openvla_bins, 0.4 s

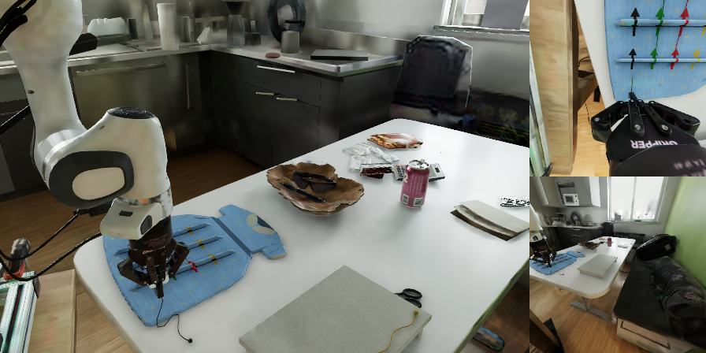R -199 213 761, 0 90 44, 85 -23 47, 1. Camera 572, 0 -90 -44

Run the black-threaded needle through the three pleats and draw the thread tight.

125 132 136 128 128 128 1
